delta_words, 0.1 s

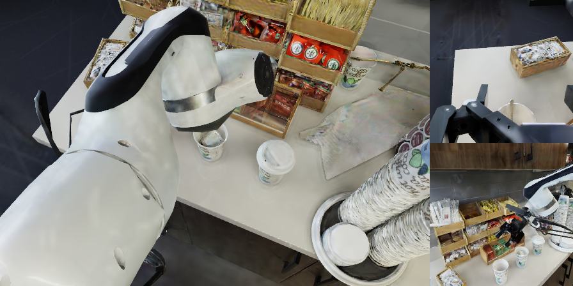R -168 591 477, -71 56 42, 51 0 86, 87. Camera 848, 0 88 47, 100 0 0

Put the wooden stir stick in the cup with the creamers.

R right 2 away 1 tipaway 0 open 1
